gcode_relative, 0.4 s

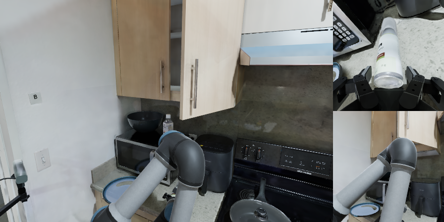R 508 -76 40, 85 20 -48, -7 -87 -49, 63. Camera -410 -302 806, 93 28 -23, 28 -96 0

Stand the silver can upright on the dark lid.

G91 G1 X-11.8 Y-3.3 Z18.0 A-0.5 B1.0 C0.0 S79.9
